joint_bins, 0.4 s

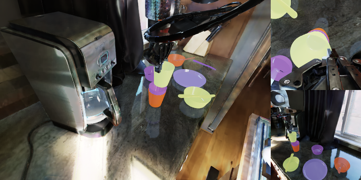R joints 11 -5 9 -123 -7 116 27, 490 149 210, -2 -12 -99, 9 99 -12, 3. Camera 286 526 446, 49 -61 -62, -76 -65 3

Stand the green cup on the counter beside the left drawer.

134 108 138 106 134 129 140 1
